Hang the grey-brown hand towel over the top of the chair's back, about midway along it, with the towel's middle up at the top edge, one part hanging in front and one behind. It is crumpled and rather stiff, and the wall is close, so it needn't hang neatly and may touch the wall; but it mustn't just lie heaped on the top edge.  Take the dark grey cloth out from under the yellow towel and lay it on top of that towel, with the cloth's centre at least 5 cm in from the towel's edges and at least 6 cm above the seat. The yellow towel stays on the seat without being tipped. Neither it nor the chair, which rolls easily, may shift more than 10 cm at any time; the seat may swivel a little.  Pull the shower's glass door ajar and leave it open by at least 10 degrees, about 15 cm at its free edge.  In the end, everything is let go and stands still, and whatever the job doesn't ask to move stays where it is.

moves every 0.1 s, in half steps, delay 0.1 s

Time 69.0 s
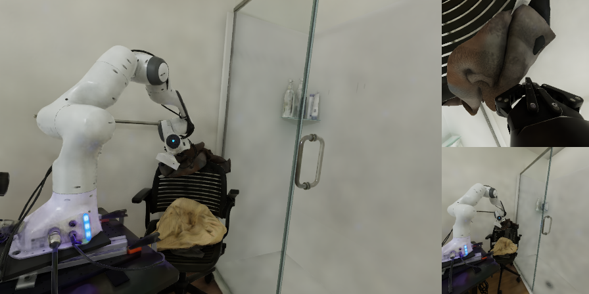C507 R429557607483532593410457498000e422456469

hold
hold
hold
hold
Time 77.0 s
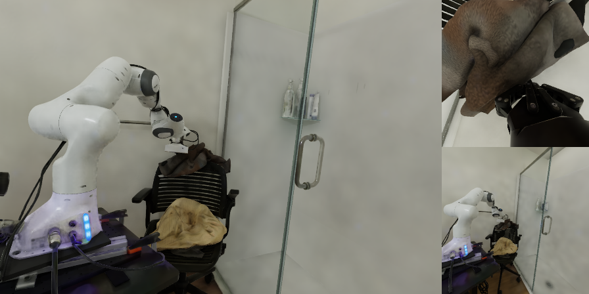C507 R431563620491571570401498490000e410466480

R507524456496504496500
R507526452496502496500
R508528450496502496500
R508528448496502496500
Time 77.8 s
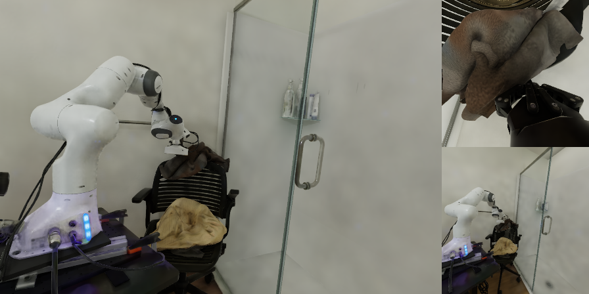C507 R432564617491570571401498490000e413465479

R506540446492502495500
R506544446492502495500
R506546444492504495500
R506548444492504495500
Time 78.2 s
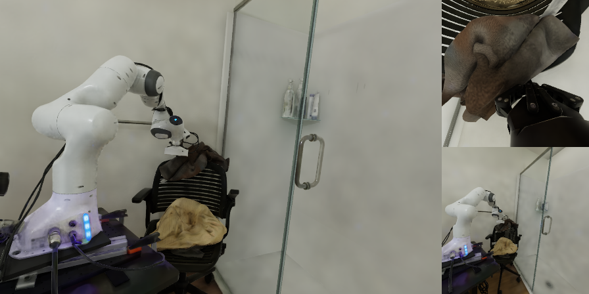C507 R432565615491569572401497490000e415465478

R506548446492502495500
R506544450492502493500
R507542456492502493500
R507542458492502493500
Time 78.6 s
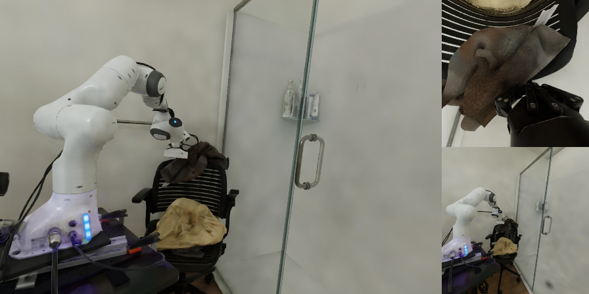C507 R432568611491570571401497490000e417465477

R507542460492502493500
R507542462494502496500
R506538466496504496500
R508530471496504496500
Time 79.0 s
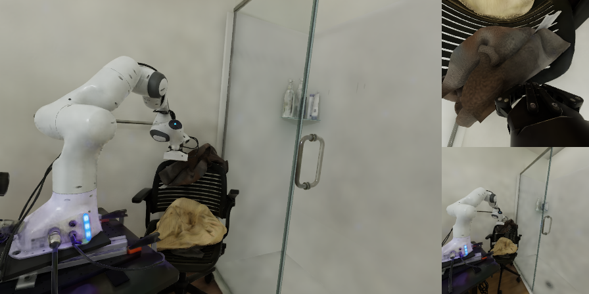C507 R433572608491571570401497490000e419465477

R508530473496504494500
R510534473496502494500
R510538473494502494500
R510542475494502494500
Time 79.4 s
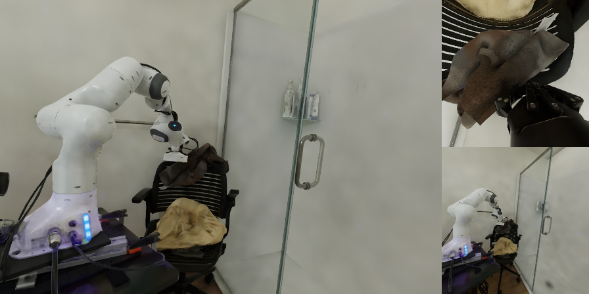C507 R433573607491570571401497490000e422466477

R512544475494504494500
R510542475494504496500
R510540477494504496500
R510540479492504495500
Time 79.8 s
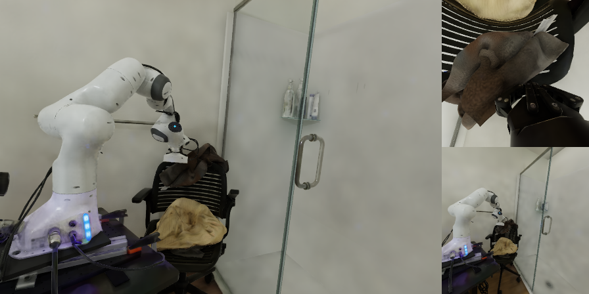C507 R433574606491569571401497490000e423466477

R508538478492504493500
R508538478492504493500
R508538478492504493500
R508538478492504495500
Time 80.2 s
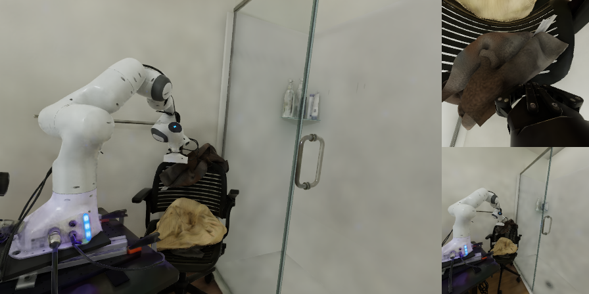C507 R433574606491569571401498490000e424466477

R507536480492504495500
R507534482494504498500
R507534482494504498500
R507532482494502498500
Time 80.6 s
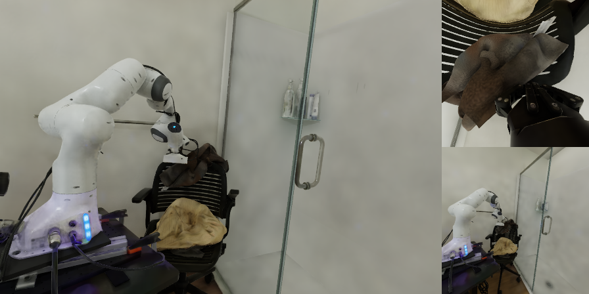C507 R434575606492570571400498490000e424467477

R507532482494502496500
R507532484494502496500
R507530484494502496500
R507530484494502498500
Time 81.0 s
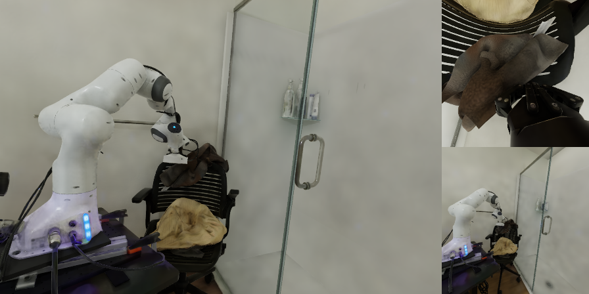C507 R434575606492570571400498490000e424467477

R507530484494502498500
R501514486490502495500
R495504486486502495500
R487480485480504495500
R485476479482504497500
